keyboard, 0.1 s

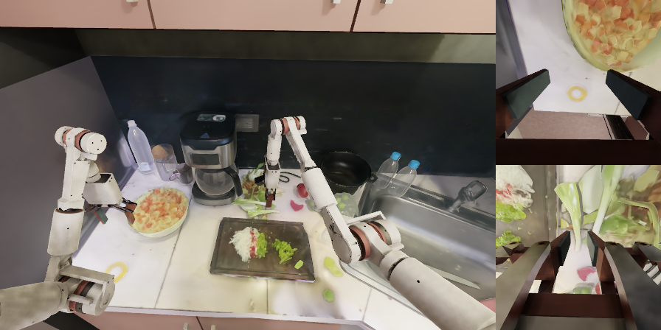R 79 621 540, -1 100 0, -6 0 100, 26. L -408 573 409, -2 100 0, 100 2 1, 78. Base. Camera 843, 0 64 77, 100 0 0

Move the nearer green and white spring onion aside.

R> a3 s1 x1
